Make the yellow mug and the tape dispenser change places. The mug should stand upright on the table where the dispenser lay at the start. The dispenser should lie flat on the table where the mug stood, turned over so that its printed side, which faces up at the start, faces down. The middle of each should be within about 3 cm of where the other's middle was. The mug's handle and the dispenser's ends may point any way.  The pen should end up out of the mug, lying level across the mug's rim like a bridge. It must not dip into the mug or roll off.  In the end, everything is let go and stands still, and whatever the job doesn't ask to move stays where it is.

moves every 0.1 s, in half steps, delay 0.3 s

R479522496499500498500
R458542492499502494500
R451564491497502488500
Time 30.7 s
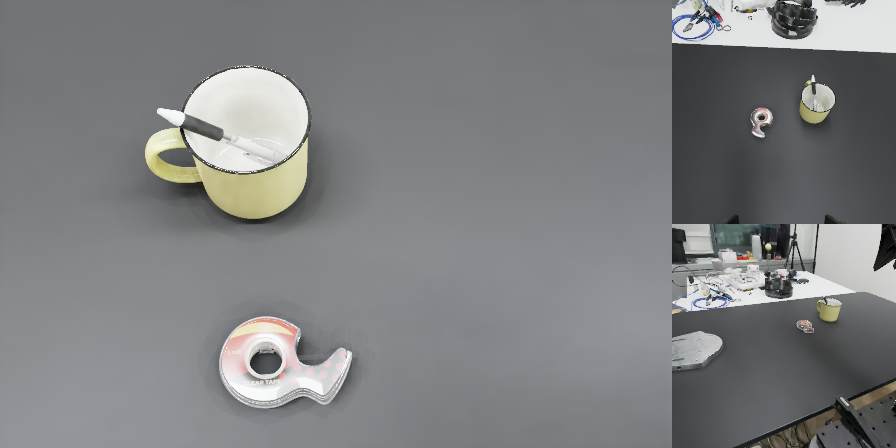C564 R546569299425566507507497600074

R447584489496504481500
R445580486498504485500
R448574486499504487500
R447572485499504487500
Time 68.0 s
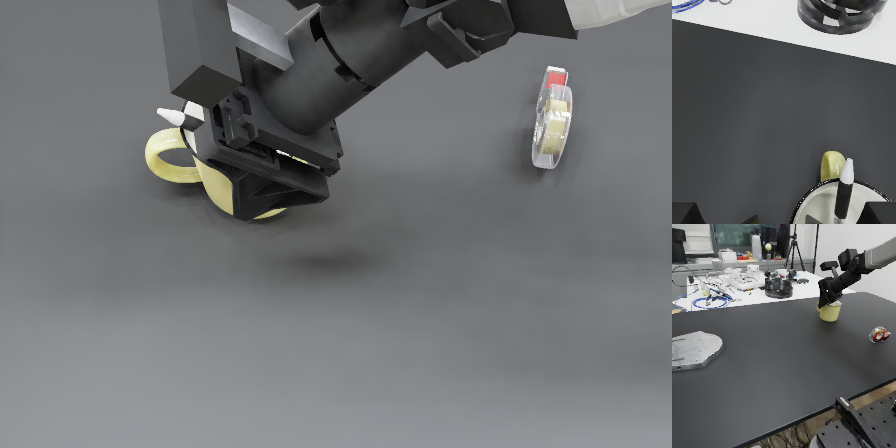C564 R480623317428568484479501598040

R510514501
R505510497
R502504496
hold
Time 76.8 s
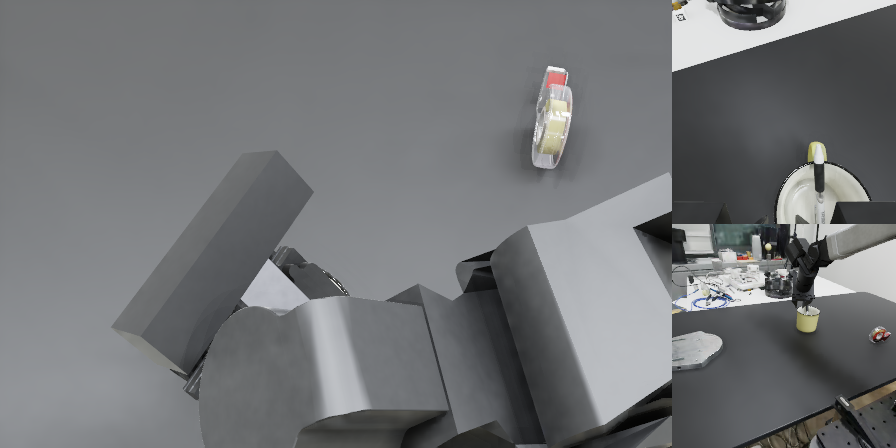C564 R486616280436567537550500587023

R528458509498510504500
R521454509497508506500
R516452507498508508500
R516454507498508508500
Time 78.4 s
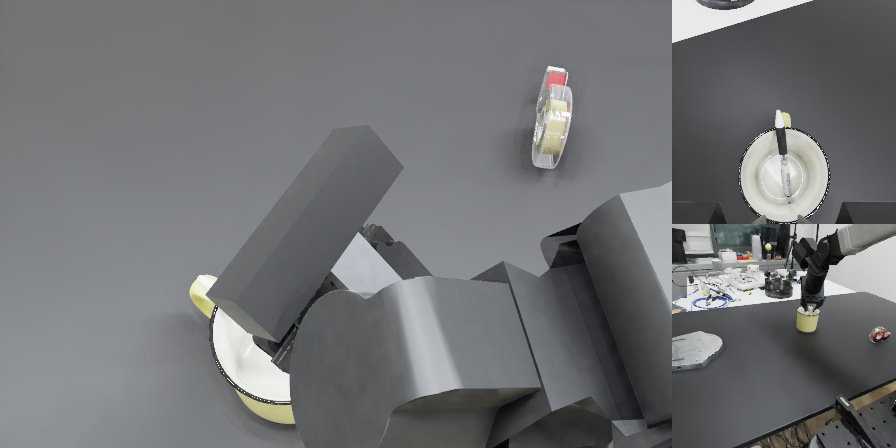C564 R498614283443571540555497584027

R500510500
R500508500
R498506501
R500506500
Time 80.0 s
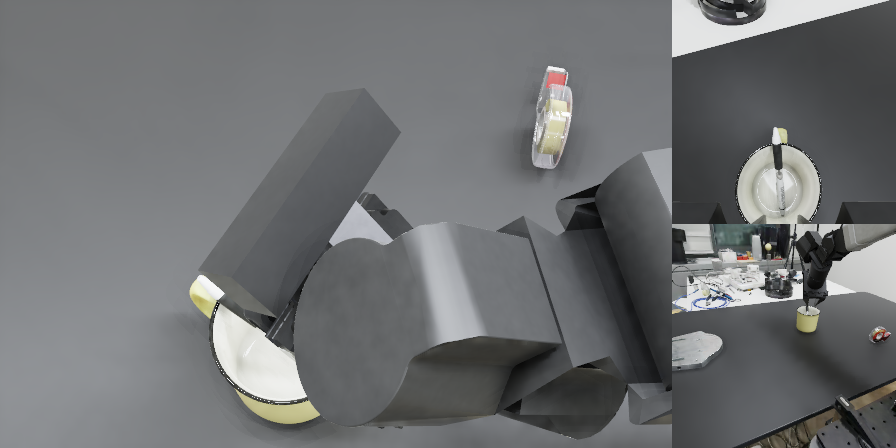C564 R496612286440569541551494586027

R468504505498494501500
R470504504497494499500
R468508505497494499500
R472512507
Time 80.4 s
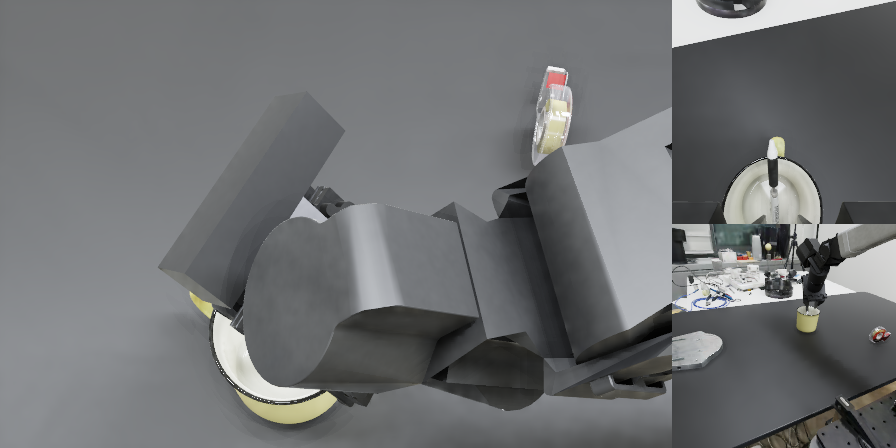C564 R492615290441570541549491587027

R475514508
R475514508
R477512504
R482510501
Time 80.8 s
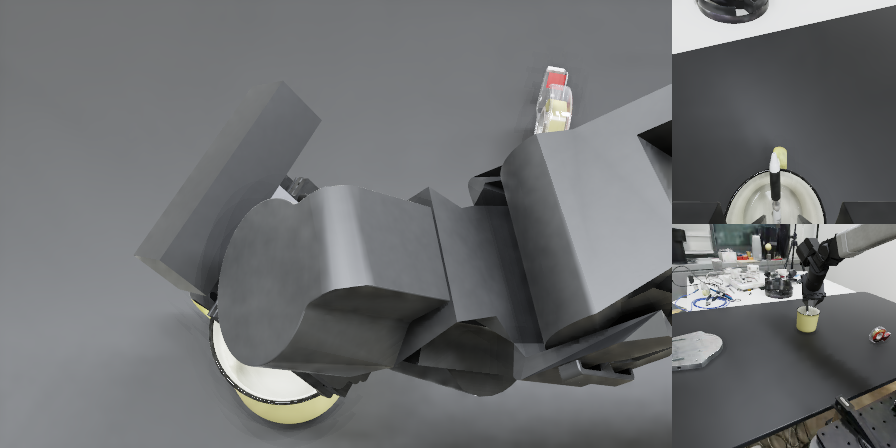C564 R489616291440569540549492587027

R486508499
R486506499
R488506500
R491506501
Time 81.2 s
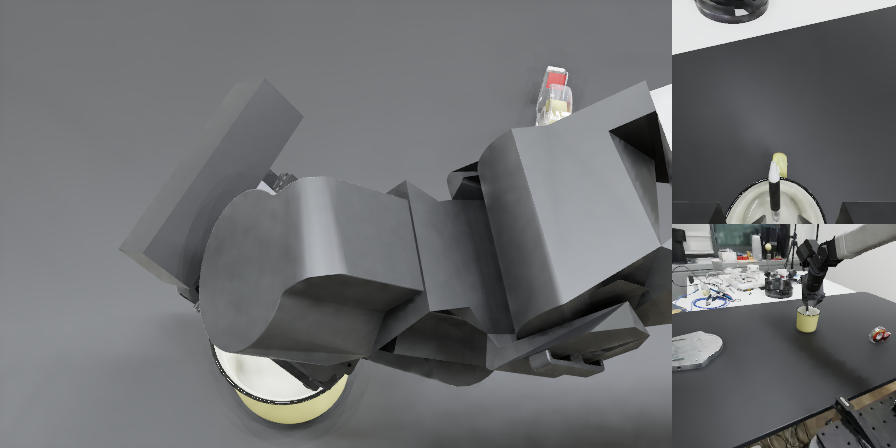C564 R487616292440569540549492587027

R496506500
R497502499
hold
hold
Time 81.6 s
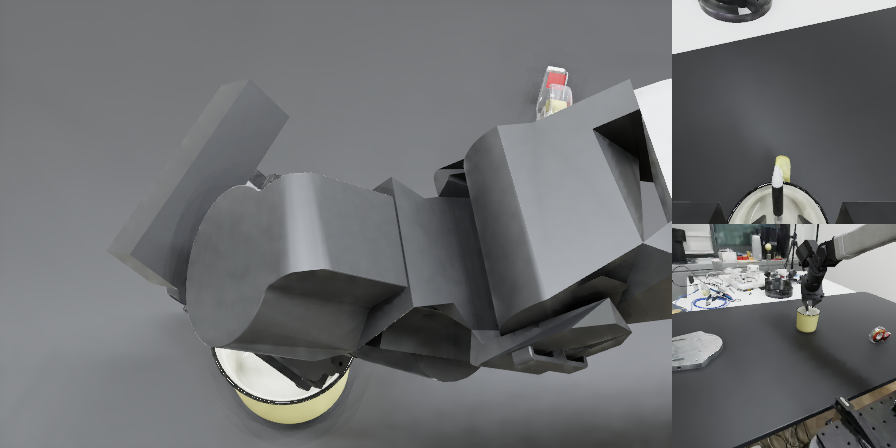C564 R486617292440570539547492588027

hold
hold
hold
R498510501
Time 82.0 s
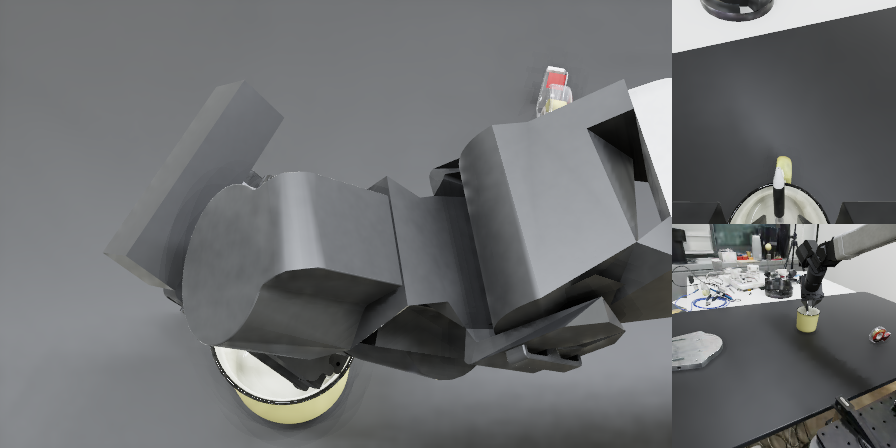C564 R486617292440570538547492588027

R495522503
R493528504
R494530506
R494522506
R496518505
R496520505
R498524504
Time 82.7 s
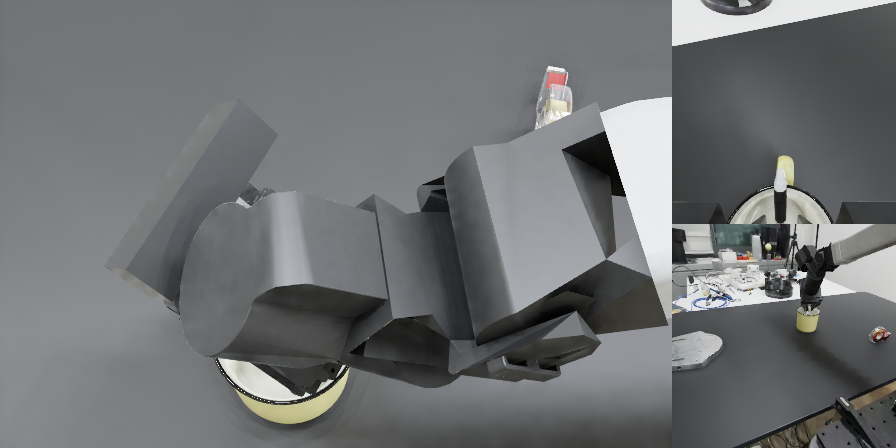C564 R485621292440571538547492588027

R500524504
R502518503
R502512503
R504510502
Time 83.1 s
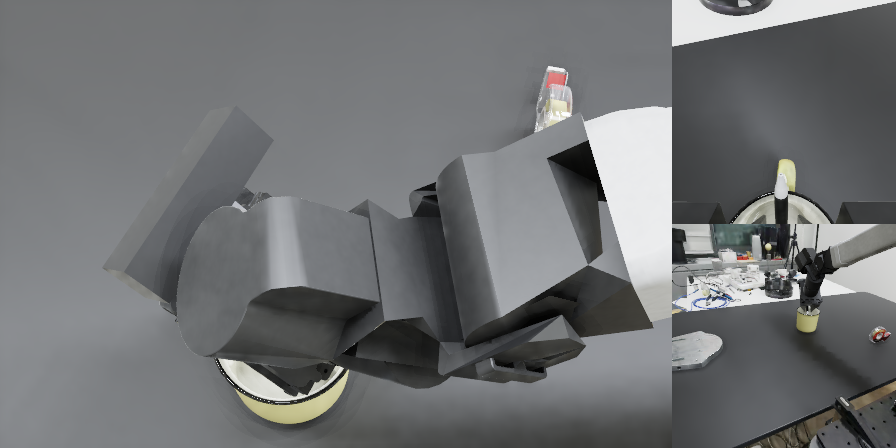C564 R484623293440570538547492588027

R503510501
R503510501
R505512501
R505512501
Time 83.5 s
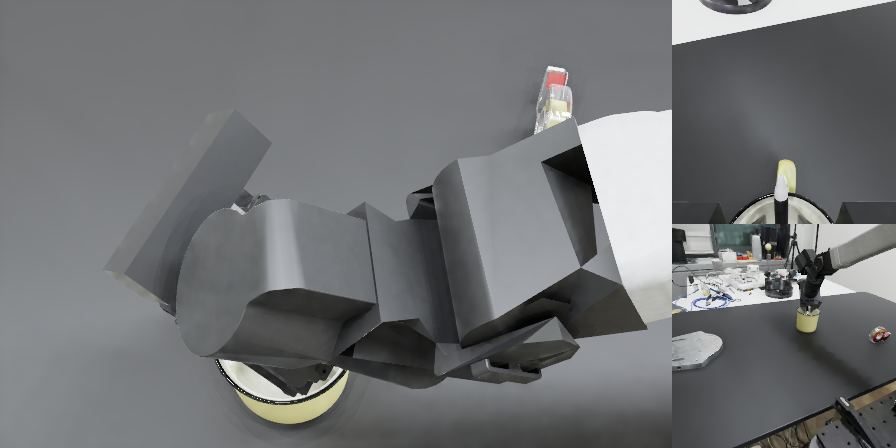C564 R484624293440570538547492588027

R508512502
R508512502
R507512500
R504508500
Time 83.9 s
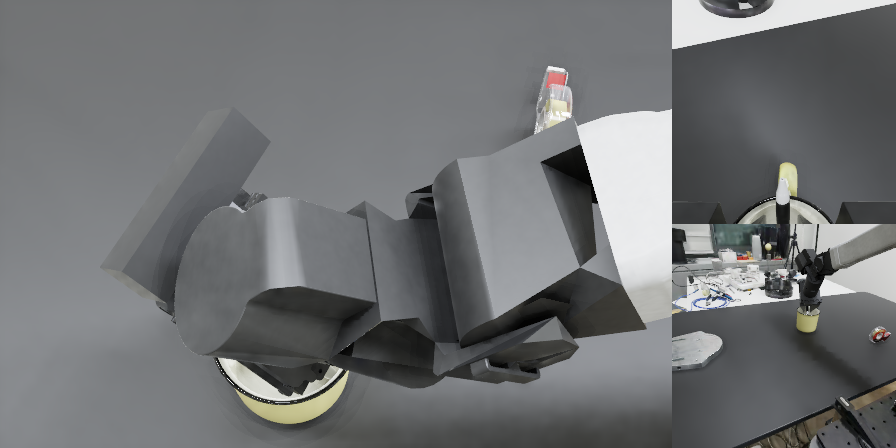C564 R483623293439569538547493588027

R503504501
hold
hold
hold
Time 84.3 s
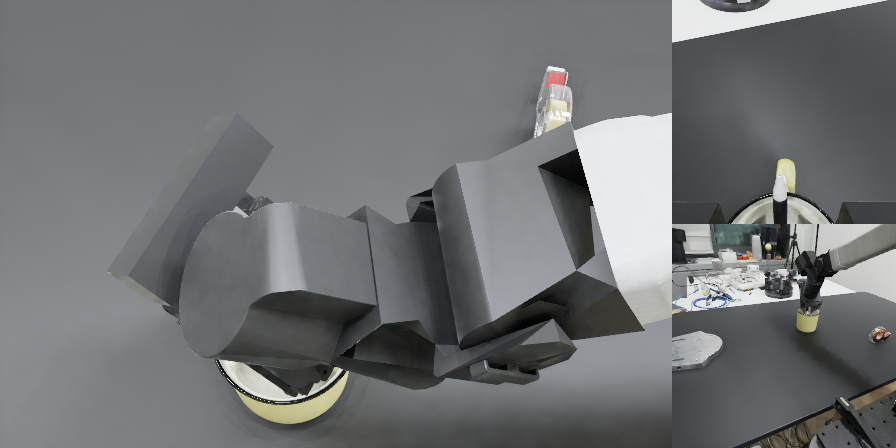C564 R484625293440570538547492588027

hold
R500498500500500500495
R500498500500500500495
R500498500500500500491
R500498500500500500491
R500498500500500500492
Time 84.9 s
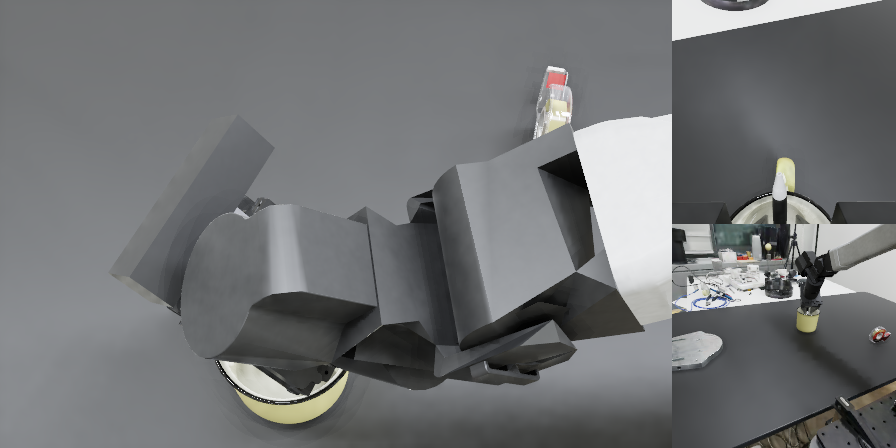C564 R484625293440570538547492588021

R500498500500500500495
R500498500500500500495
R500498500500500500495
R500498500500500500495
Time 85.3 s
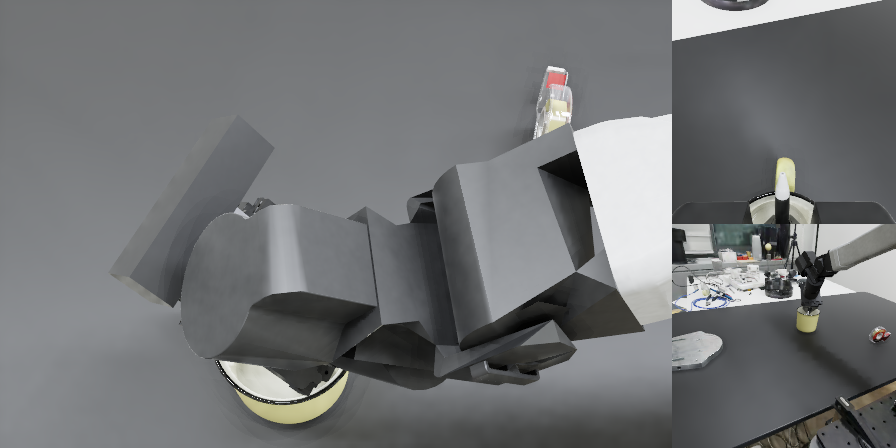C564 R484625293440570538547492588009

R500498500500500500495
R500498500500500500505
hold
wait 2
R494486501501500502500
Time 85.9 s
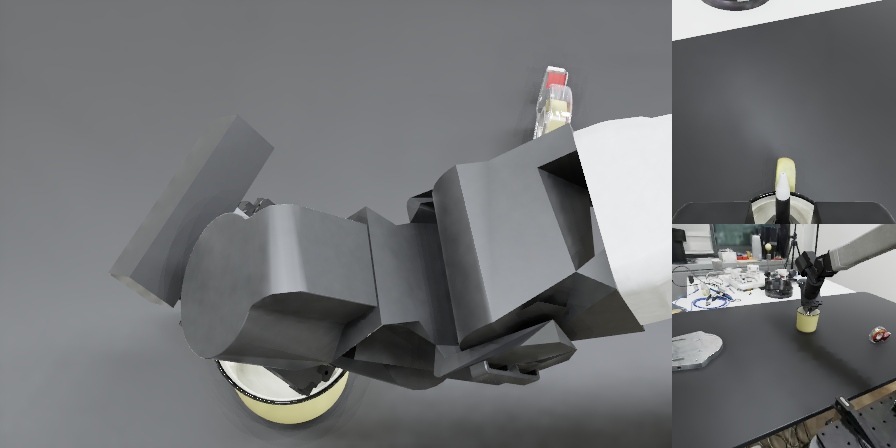C564 R484625293440570538547492588009

R489472502500502504500
R485458502500502507500
R479446503501502509500
R473430504499502514500
R470416504498502517500
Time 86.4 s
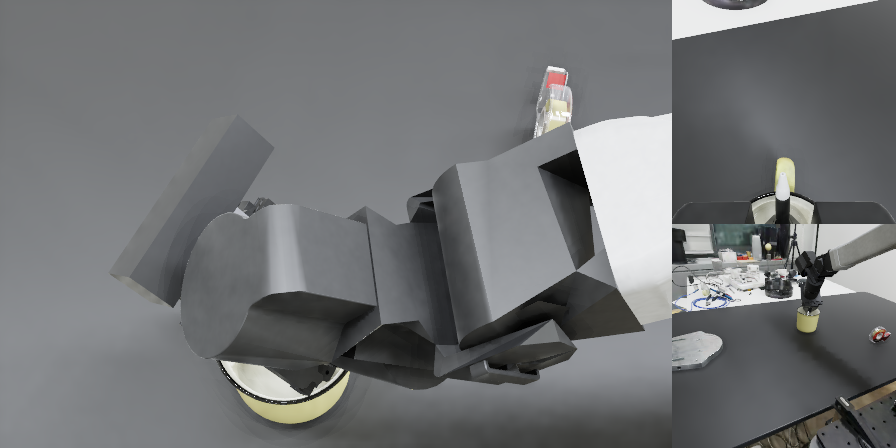C564 R484625293440571538547492588009

R471404503499502519500
R470390501499502522500
R468376500500502523500
R469362502498502524500
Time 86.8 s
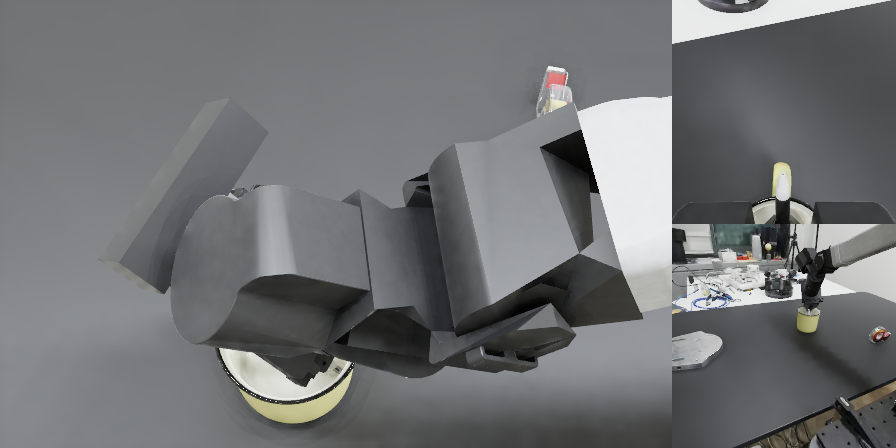C564 R484622294441571538547491588009

R467358503496502525500
R470360504495504526500
R475378501486510524500
R480396498480516521500
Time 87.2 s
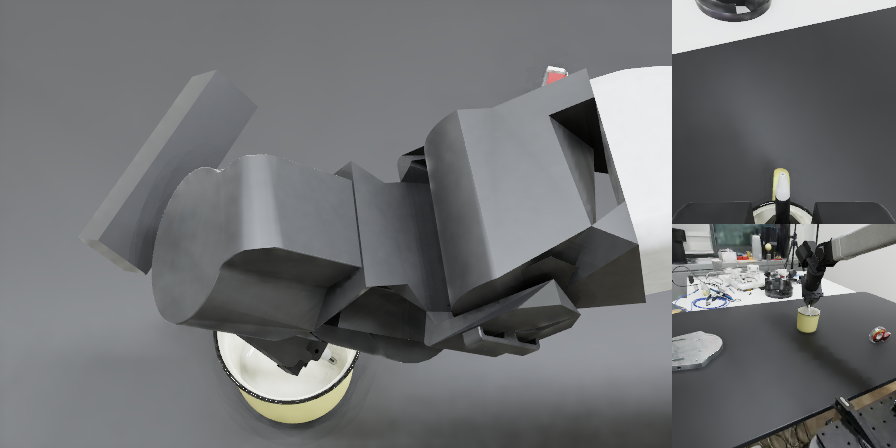C564 R483617294441571539547492588009

R484414493470522520500
R485436490463528519500
R491460489458532515500
R493476488456534512500
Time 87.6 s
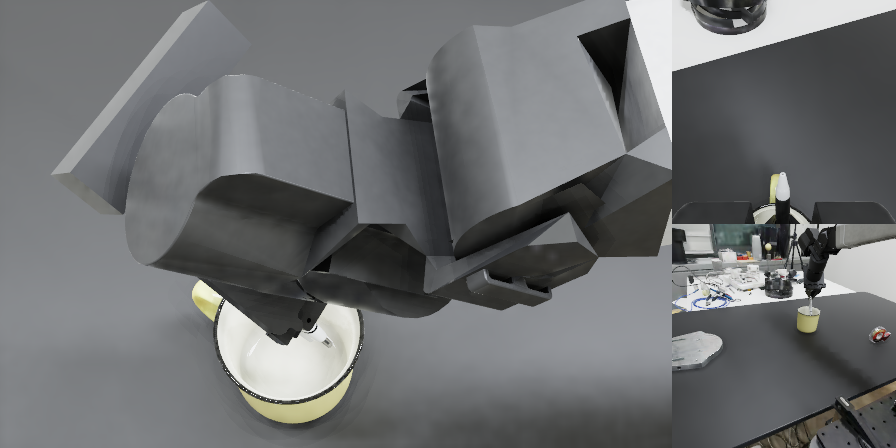C564 R483609295442572538551496586009

R492488486454534508500
R493498483453534507500
R492502482453536507500
R493500481452536505500
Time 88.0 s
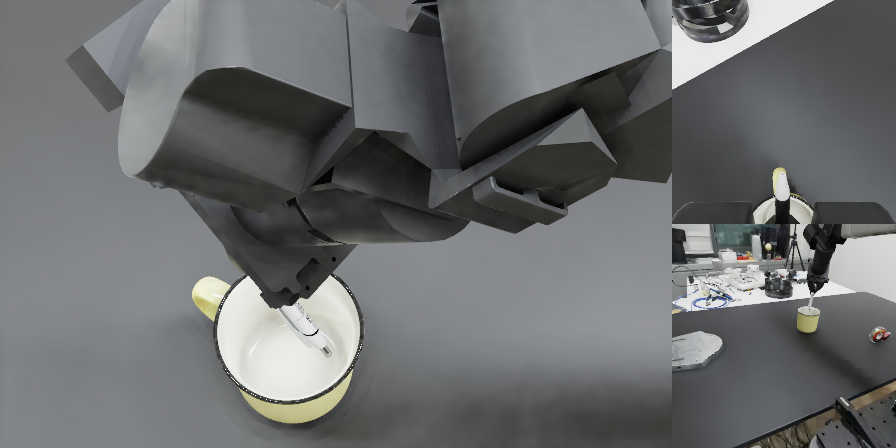C564 R484605295445576534561509579009

R492496482452536505500
R492494482450536506500
R493494483450538506500
R497498483451538503500
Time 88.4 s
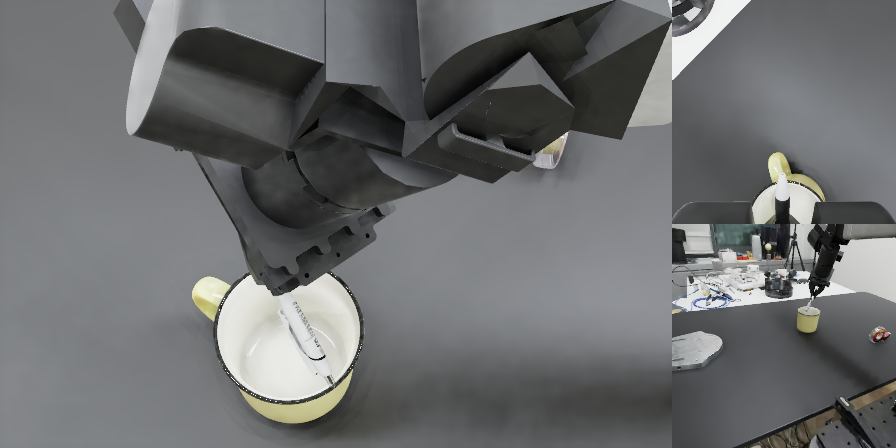C564 R487608294455586525576522562009

R505504481451536499500
R511510480451536496500
R509508479456532496500
R502498483463528501500
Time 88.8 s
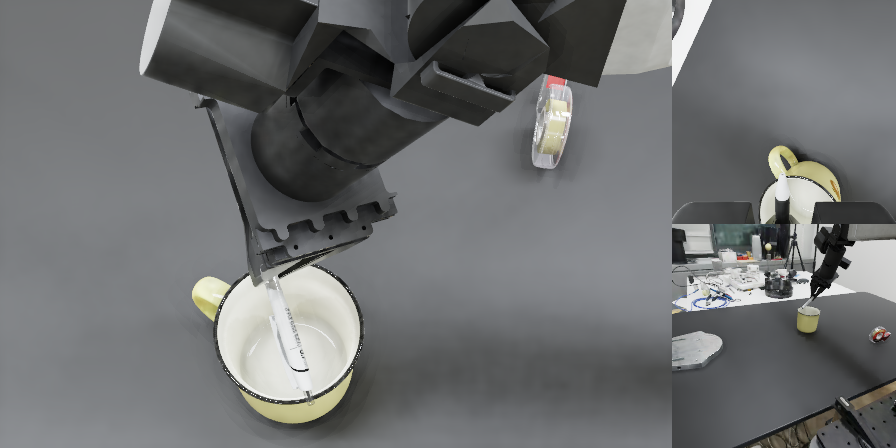C564 R487610294457589513585534541009

R493482483472522507500
R495482487480516505500
R491474489485512506500
R491474492489510509500
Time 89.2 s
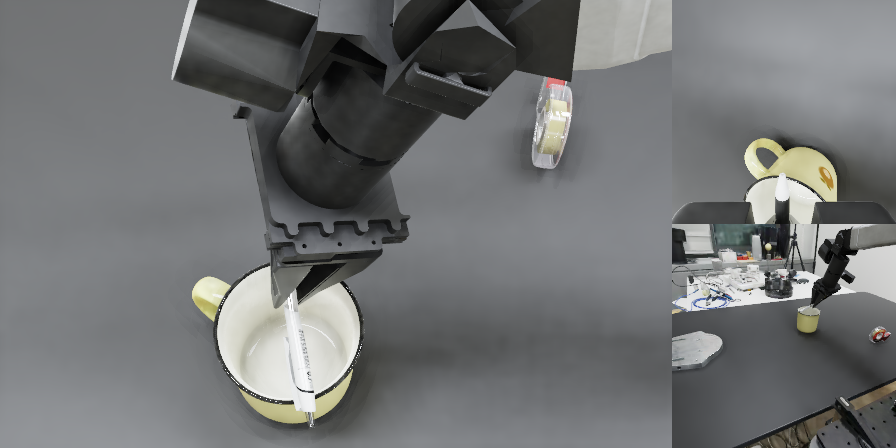C564 R490617293464593502591535521009

R492480493491510508500
R495480496492508507500
R496474498497506506500
R496474498496506505500
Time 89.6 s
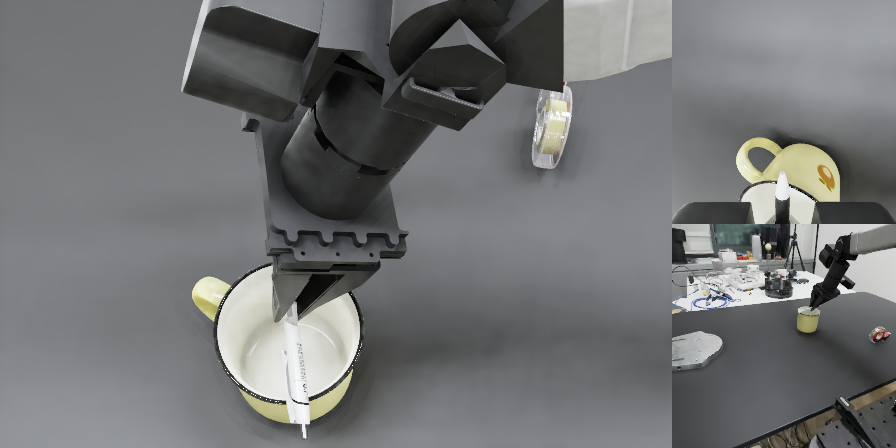C564 R489619292464593497592536514009

R496474498498504504500
R496472498498504504500
R496474498499504505500
R496474498499504505500
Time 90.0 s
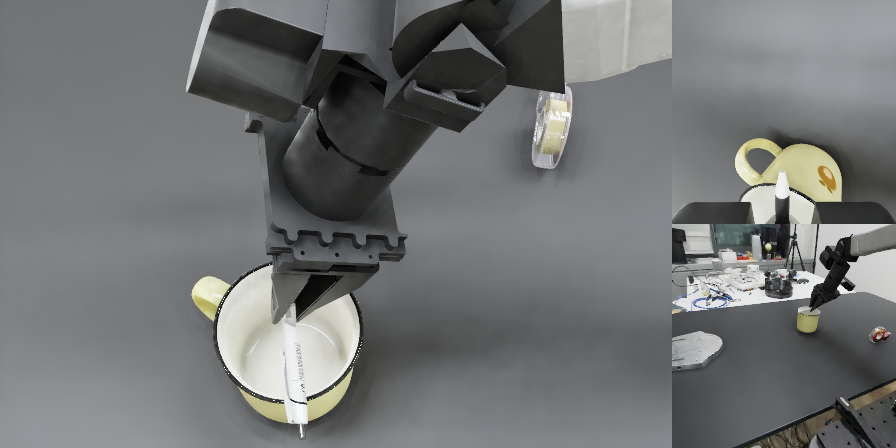C564 R489619291464593496592537512009

R496474498499504505500
R497474499
R495476499
R495476499
R495482499
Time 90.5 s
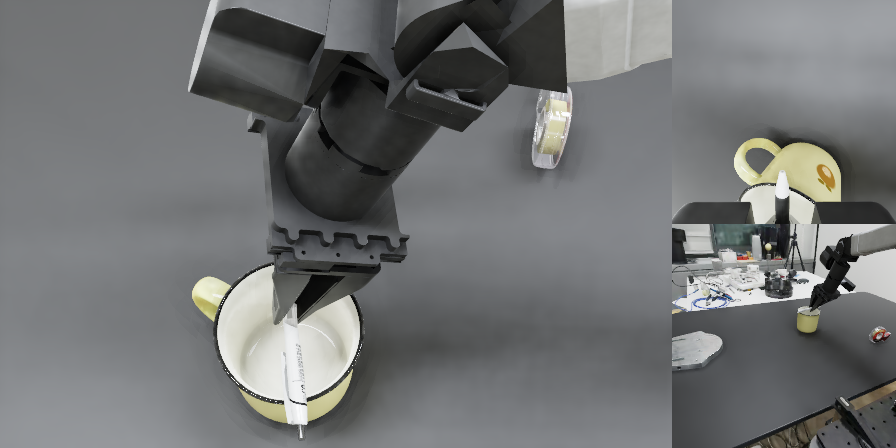C564 R489619291464593495593536511009

R497492499
hold
R502506499
R502506499
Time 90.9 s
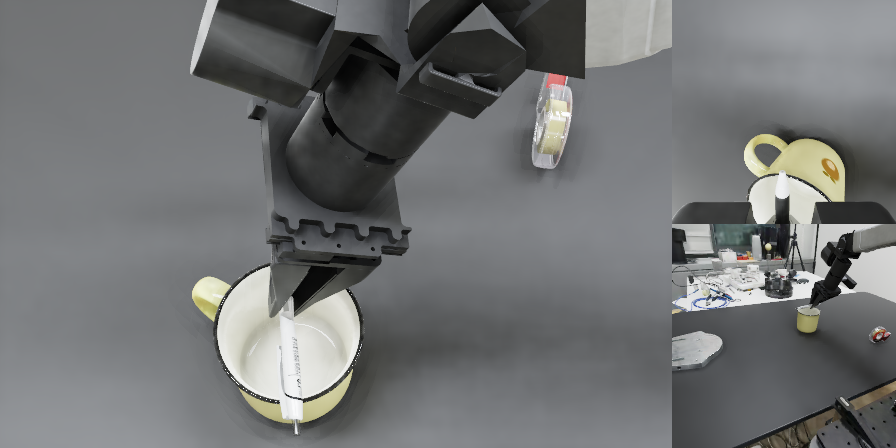C564 R489616291461592496592539510009

R500504500
hold
hold
hold
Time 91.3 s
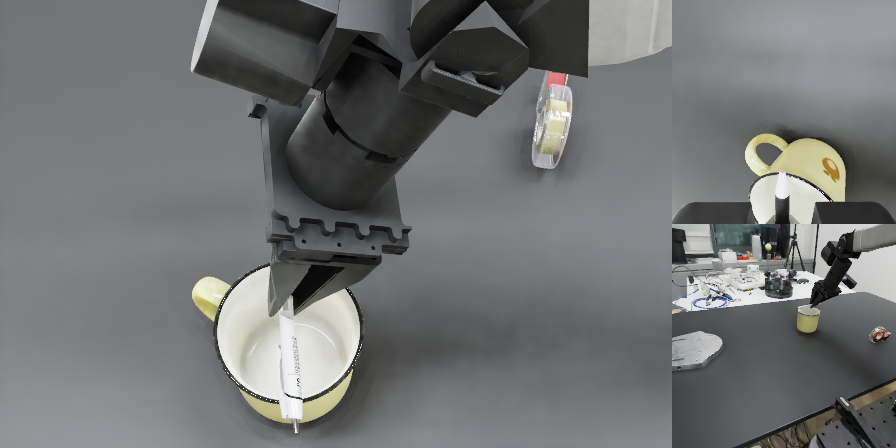C564 R489616291461592496592539510009

hold
R499506498
R499512498
R499516498
R503522498
R506524499
R506526499
R503518498
R503516498
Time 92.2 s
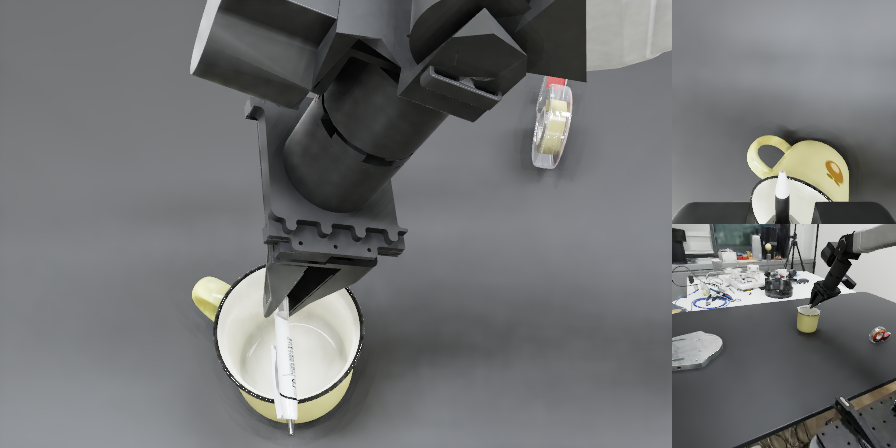C564 R488617291460592496591540510009

R503514498
R503514498
R504514500
R504514500
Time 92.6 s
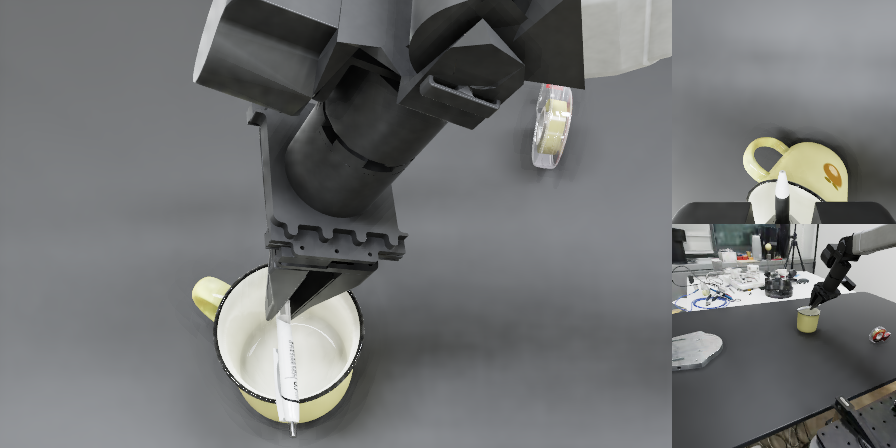C564 R488618291460592496591540510009

R503514498
R503510498
R502510499
R502510499
R503508501
R503508501
R502508499
R500506500
R500506500
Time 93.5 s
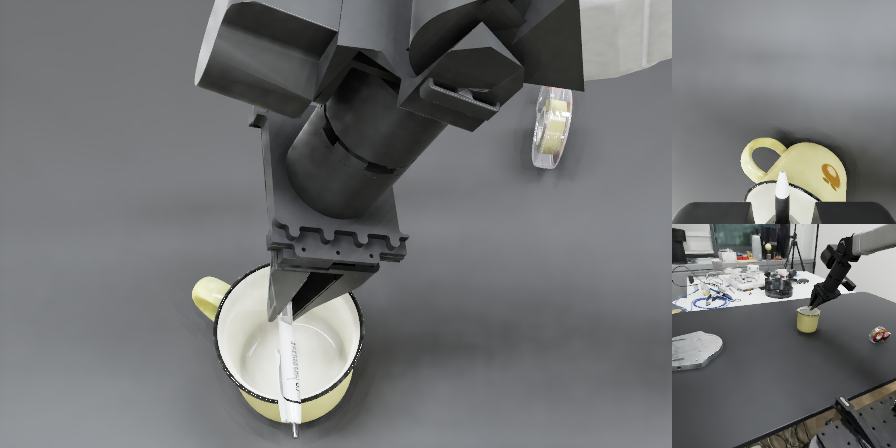C564 R489618291461592496591540510009

R500506500
R500506500
R500506500
R500506500
R500506500
R500504500
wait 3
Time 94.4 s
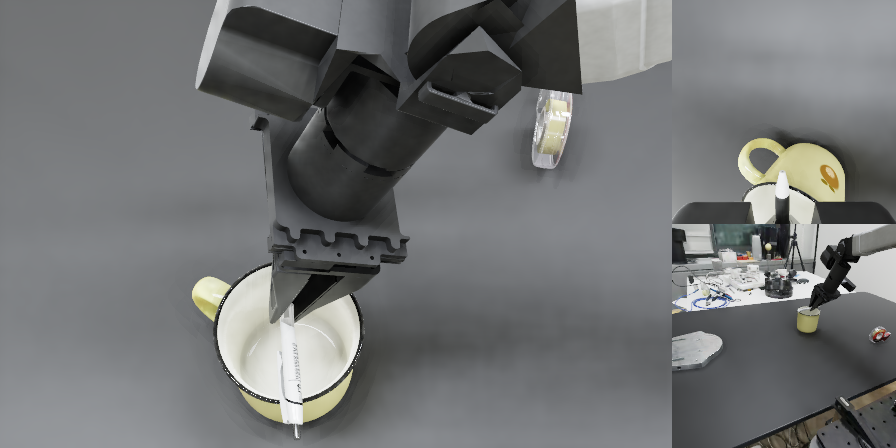C564 R489619291461592496592539510009

R500498500500500500518
R500500500500500500518
R500498500500500500512
hold
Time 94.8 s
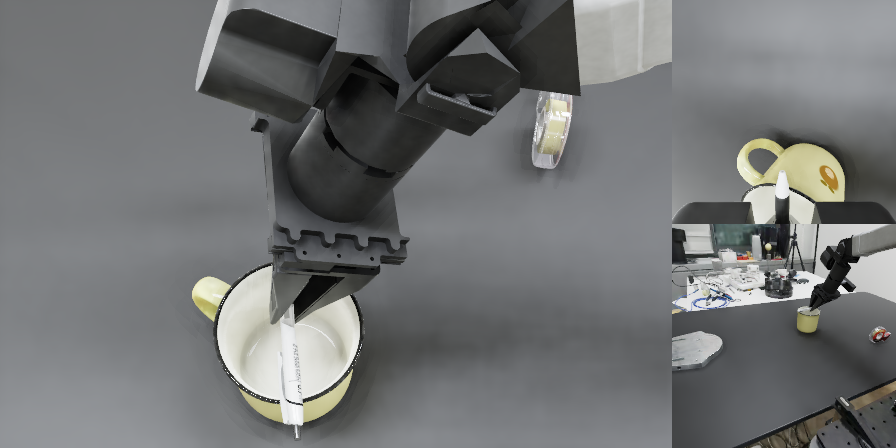C564 R489619291461592496592539510012

hold
hold
hold
R503492501
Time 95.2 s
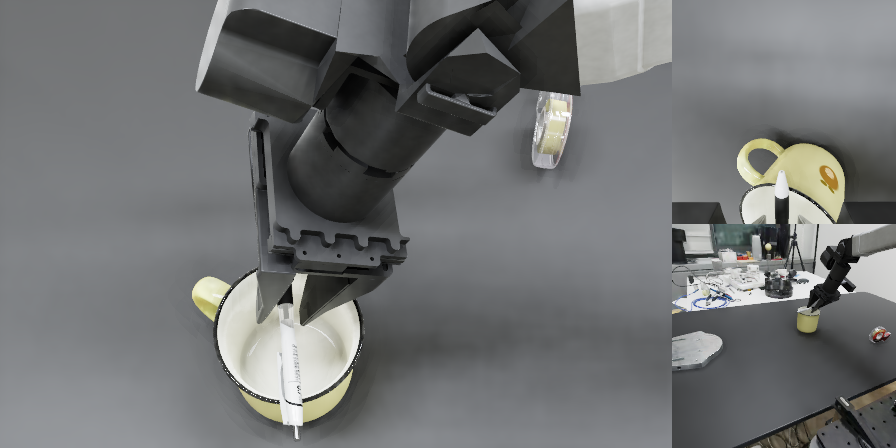C564 R489619291461592496592539510027

R504486500
R507476500
R509466499499500503500
R505450501501500509500
R503432501503500512500
R501408502503500517500
R495382503501500522500
R496372505502500524500
